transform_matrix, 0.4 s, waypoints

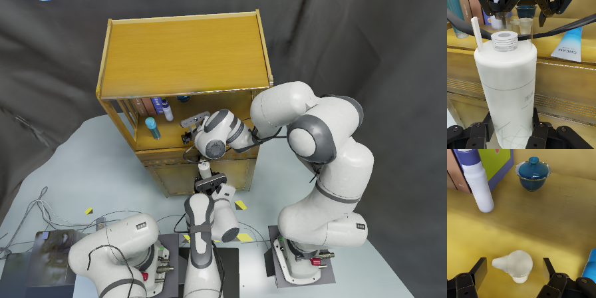R 494 85 48, 67 26 -70, 36 -93 0, 72. L 313 47 -20, 87 23 -44, 26 -97 0, 47. Camera -138 -15 1081, 46 -2 -89, -8 -100 -2
right matrix: 0.653 0.359 0.667 0.494 0.249 -0.934 0.258 0.085 0.716 -0.002 -0.698 0.048; gripper: 0.072
left matrix: 0.426 0.257 0.867 0.313 0.111 -0.966 0.232 0.047 0.898 -0.003 -0.440 -0.020; gripper: 0.047

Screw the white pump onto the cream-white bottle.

right matrix: 0.652 0.358 0.669 0.495 0.248 -0.934 0.258 0.086 0.717 -0.002 -0.697 0.048; gripper: 0.017
left matrix: 0.426 0.256 0.868 0.313 0.110 -0.967 0.231 0.047 0.898 -0.003 -0.440 -0.020; gripper: 0.007
